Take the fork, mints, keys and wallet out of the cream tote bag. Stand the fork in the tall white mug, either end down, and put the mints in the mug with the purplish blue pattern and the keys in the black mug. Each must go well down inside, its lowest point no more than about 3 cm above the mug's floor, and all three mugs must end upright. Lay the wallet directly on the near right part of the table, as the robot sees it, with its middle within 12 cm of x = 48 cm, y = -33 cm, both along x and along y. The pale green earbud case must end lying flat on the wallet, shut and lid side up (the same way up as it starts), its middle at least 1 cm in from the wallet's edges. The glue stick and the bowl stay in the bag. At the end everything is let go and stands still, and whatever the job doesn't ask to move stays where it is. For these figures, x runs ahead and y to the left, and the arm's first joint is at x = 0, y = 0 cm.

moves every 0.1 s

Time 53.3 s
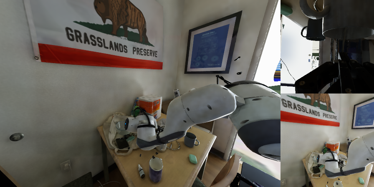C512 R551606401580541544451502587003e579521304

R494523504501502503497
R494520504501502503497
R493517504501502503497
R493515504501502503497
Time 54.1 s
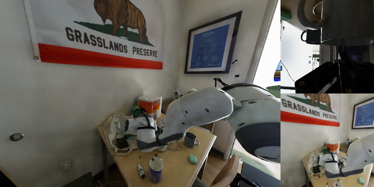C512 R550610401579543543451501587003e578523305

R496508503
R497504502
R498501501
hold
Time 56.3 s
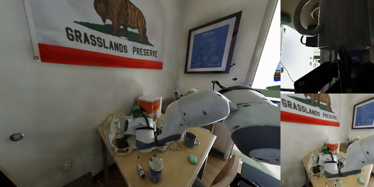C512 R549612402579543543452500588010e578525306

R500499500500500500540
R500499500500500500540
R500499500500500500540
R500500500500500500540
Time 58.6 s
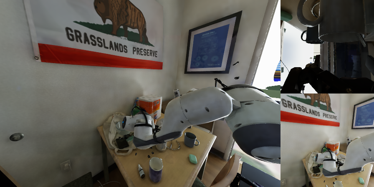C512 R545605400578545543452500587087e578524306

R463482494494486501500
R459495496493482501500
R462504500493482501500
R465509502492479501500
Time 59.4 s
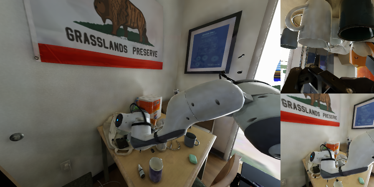C512 R522606400555558560423508563087e579519303

R465510495487472503500
R464511495487472503500
R464512496487472503500
R465513497487472503500
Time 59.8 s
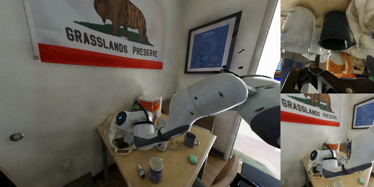C512 R509608399536568564409510540087e582514303

R465513497488472503500
R464514496488472503500
R463514495488472503500
R461515494488472503500
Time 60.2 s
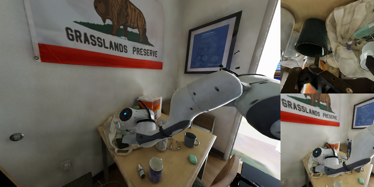C512 R497612400515576563401508514087e583513308

R460515494488472503500
R459515494488472503500
R457515494488473503500
R468512495491480502500
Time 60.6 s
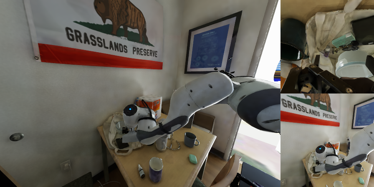C512 R486614398497583555401505488087e585513314

R469514496492482502500
R469517497493482502500
R469519496493482502500
R476518498494487502500
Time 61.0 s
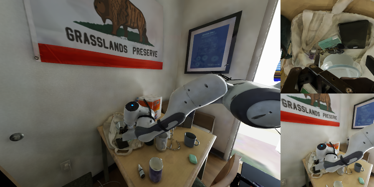C512 R478615398488587548404501473087e586516319

R479517498495489502500
R480516498496489502500
R480516497496489502500
R481515497496490501500
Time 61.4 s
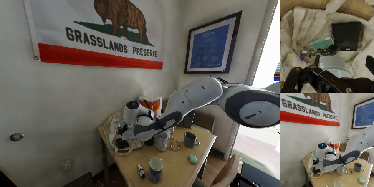C512 R474616398482588543407498464087e586519322

R483515497496491501500
R483515497497492501500
R484515497497492501500
R486515497497493501500
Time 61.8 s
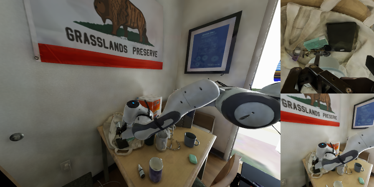C512 R471617398479589540409496459087e586521324

R489514497498494501500
R493513497499496500500
R494513497499497500500
R495512496
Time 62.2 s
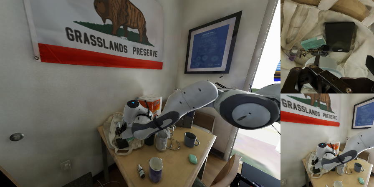C512 R469617398477589538410496457087e586523325

R495512496
R496511497
R497508498
R498504500
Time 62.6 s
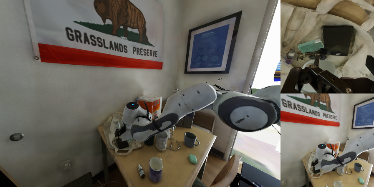C512 R469621397477590537411496455087e585525326

hold
R500498500
R501497500
R501498499
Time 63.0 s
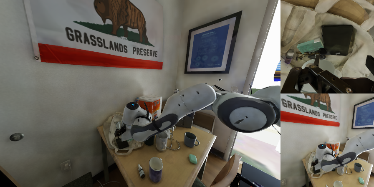C512 R468620397476590537411495455087e585526326

R501499499
R502499499
R502499499
R502499499
R502499499
R502499499
R502499499
R502499499
R502499499
R502499499
R502499499
R502499499
R502500499
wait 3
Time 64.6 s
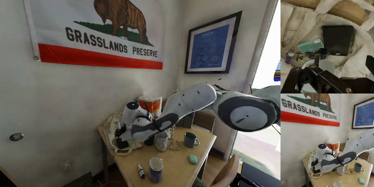C512 R469620397477590537411495455087e585525326

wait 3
R498515501498498499500
R497530502496496498500
R496537503496495498500
R494544506496496498500
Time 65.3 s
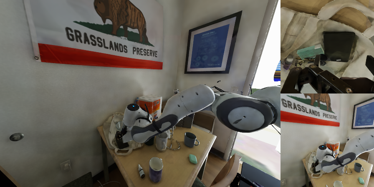C512 R470626396477591534412496452087e585528327

R492543507497497499500
R490539507498497500500
R490534506
R490528506
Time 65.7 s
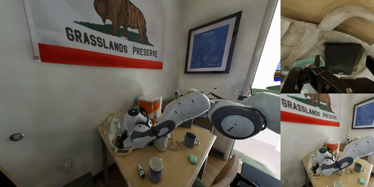C512 R470636396478593531413496451087e584535329

R490523506
R491520505
R491515505
R492513505
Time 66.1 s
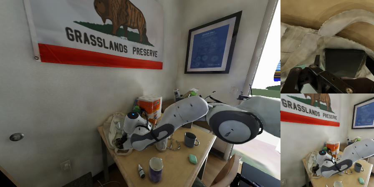C512 R470641396478593530413496450087e584539329

R492513505
R492514504
R492515504
R492514504
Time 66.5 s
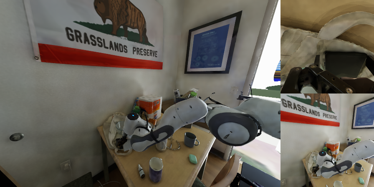C512 R470643397478593530413496451087e584541329

R492511504
R492509504
R492507504
R493506504
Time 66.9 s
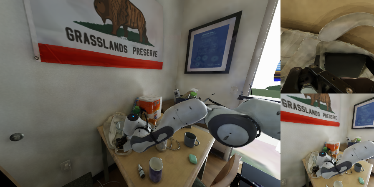C512 R469644397478593530413496451087e583543329

R493507504
R493507504
R494506504
R494502504
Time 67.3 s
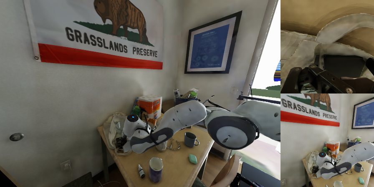C512 R469646397478593530414495450088e583545329

R496500504
R496496504
R497494504
R498495503
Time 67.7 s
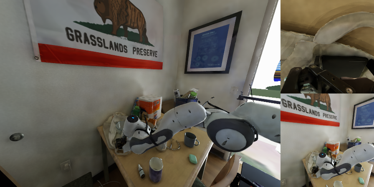C512 R468646397477592531414495450088e583547329

R500496502
R501497501
hold
hold
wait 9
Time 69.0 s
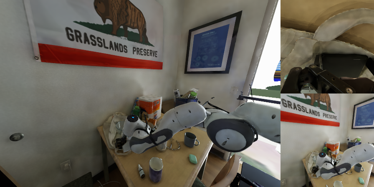C512 R467646398477592531414495450088e583547329

R501499499500500499460
R501499499500500499460
R500499499500500499460
R500500499500500500460
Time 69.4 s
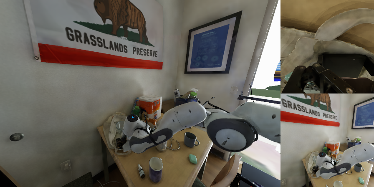C512 R468645398477592531414495450079e583547329

R499500499500500500460
R499500499500500500460
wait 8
R501478497500494500490
R503456494500487500490
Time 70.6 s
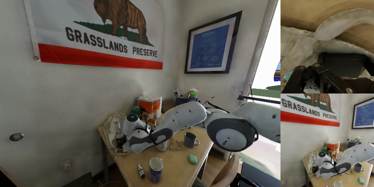C512 R467644397477592531415496448079e584544329

R522446486497490499490
R543443479494495497490
R555453476493499496490
R560463472492500496490
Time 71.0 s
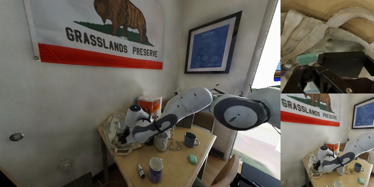C512 R475629396479594527417497444079e588527330

R558471470492500497490
R546480474494500498490
R544480475495500499490
R542479476495501499490
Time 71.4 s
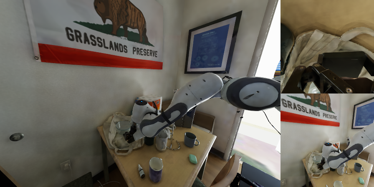C512 R488623390484596522416499446079e595511329

R543476476494501499490
R536478480495501500490
R537477480495501499490
R539476480495501499490
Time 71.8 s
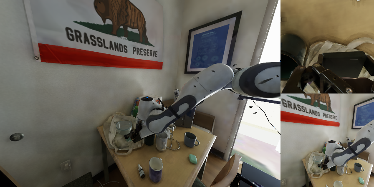C512 R499618386487597518414498448079e601501327

R543474478495501498490
R536477481496500499490
R537475481496500498490
R538475481496501498490
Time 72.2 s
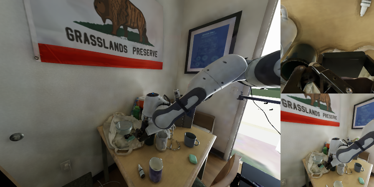C512 R509612382490599514413498450079e608492324

R541473480495501498490
R534477483496501499490
R536475483496501498490
R537475483497501498490
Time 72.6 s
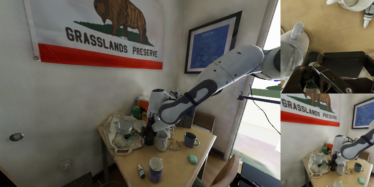C512 R520607378494599509412499453079e615485321

R540473481496501498490
R533477485497500499490
R536477486497501499490
R538477487497501498490
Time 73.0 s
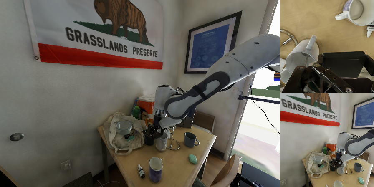C512 R530601374497600505411500454079e622480316

R542477486496501498490
R533480490
R535481492499501499490
R538482494499501499490
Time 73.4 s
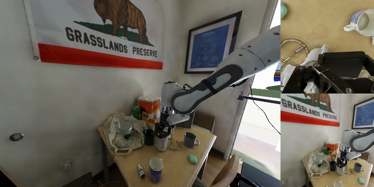C512 R541597371500600501410501456079e629475311

R541484494499502499490
R534486497
R531488500
R527490501
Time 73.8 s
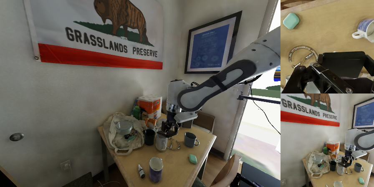C512 R552594370502600499409501458079e634472306

R525492503502500501490
R521492504
R517493505502501502490
R513493505
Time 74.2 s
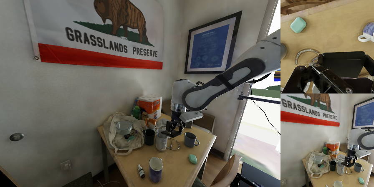C512 R558593370502600498409501459079e638471303

R511493505
R510494506502500502490
R509494506503500502490
R508494506503500502490
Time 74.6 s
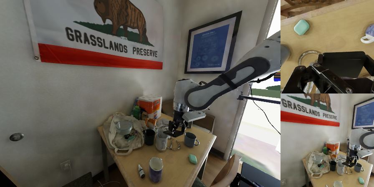C512 R562593369502600498408501460079e639470301

R505494506503499502490
R502494506503499502490
R500495507503499502490
R498495507503499502490
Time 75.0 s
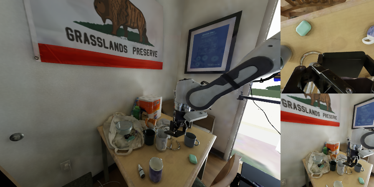C512 R563593369502600498408501460079e640470300

R498496508503499502490
R498496508503499502490
R498496507502500502490
R498497505
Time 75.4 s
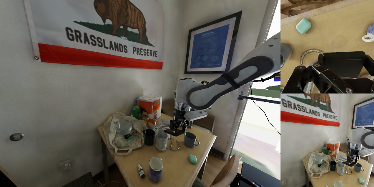C512 R563592371501600500408501460079e641470300

R498499502
R498500500
R498501499
hold
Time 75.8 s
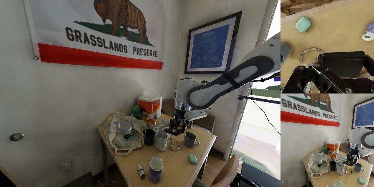C512 R563591371500600500408500460079e641470300

hold
hold
R515500502
R530500505500502500490
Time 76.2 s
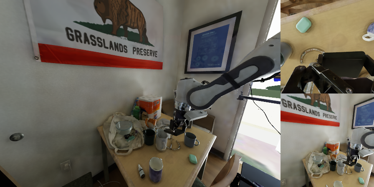C512 R564592371501600500408501460079e641470299

R543500506
R539498505
R541497504501502501490
R542496504501503501490
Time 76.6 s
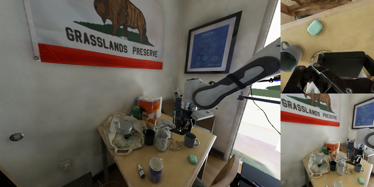C512 R576592374501600500407501462079e645469296

R546497504
R539497503
R540497503500502501490
R541497504
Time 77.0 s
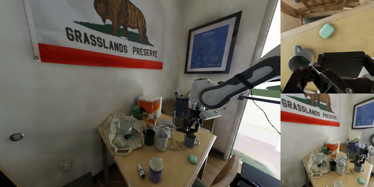C512 R588592376501600500406501465079e649468292

R545497505500503501490
R538497504
R539497504
R541497505501502500490
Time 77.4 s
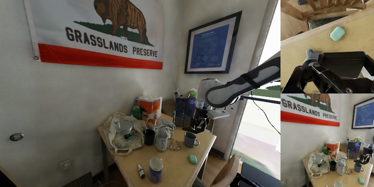C512 R600592378501600500405500468079e653468288

R546498506
R539498506
R541499508501501500490
R543500509501501499490
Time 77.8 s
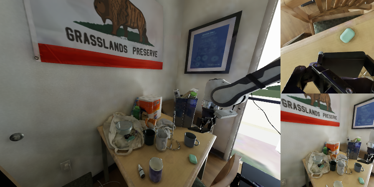C512 R611592379499600499405499470079e656468285

R548501511501502499490
R538500509
R536504513502501499490
R535508517502501499490
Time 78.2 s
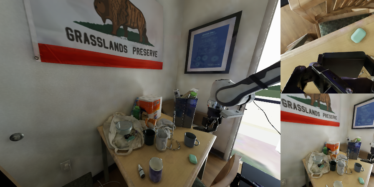C512 R622593382499600500404499473079e657468285

R536511519502501499490
R535518526505502499490
R532524532507502499490
R528528533508502499490
